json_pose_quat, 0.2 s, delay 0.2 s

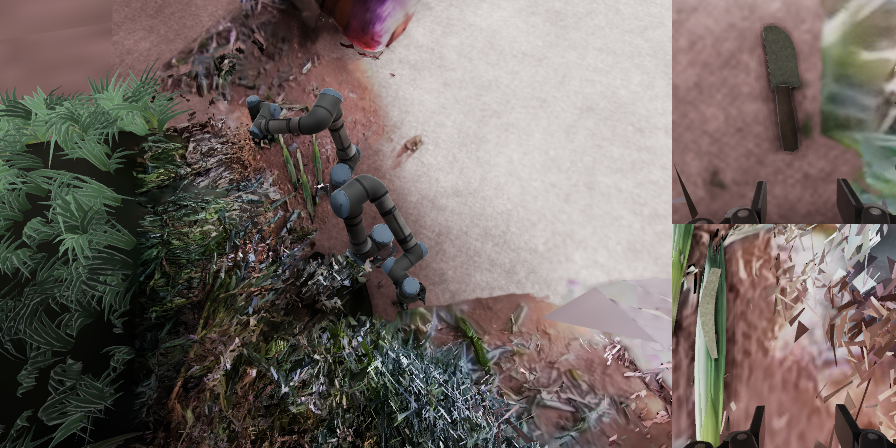R 255 -661 180, 10 33 -94, 96 -28 0, 52. L 99 524 175, -1 0 -100, 39 92 -1, 51. Camera 555 643 1993, -20 -33 -92, -85 52 0
{"right": {"position": [0.255, -0.661, 0.180], "rotation": [0.104, -0.788, -0.590, -0.139], "gripper": 0.052}, "left": {"position": [0.099, 0.524, 0.175], "rotation": [0.002, -0.196, -0.981, 0.002], "gripper": 0.051}}

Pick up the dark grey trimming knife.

{"right": {"position": [0.251, -0.677, 0.164], "rotation": [0.108, -0.772, -0.611, -0.137], "gripper": 0.051}, "left": {"position": [0.069, 0.529, 0.125], "rotation": [0.002, -0.118, -0.993, 0.002]}}
